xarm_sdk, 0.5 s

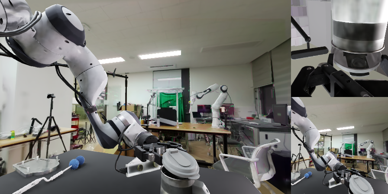R 407 -257 256, -63 -77 4, 77 -63 0, 79. Camera 83 -318 386, 91 41 9, 41 -91 1
arm.set_servo_cartesian([407.5, -256.9, 256.3, -1.2, 87.5, -130.5])
arm.set_gripper_position(762)

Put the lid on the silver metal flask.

arm.set_servo_cartesian([408.9, -254.9, 244.9, 11.3, 88.7, -118.8])
arm.set_gripper_position(381)
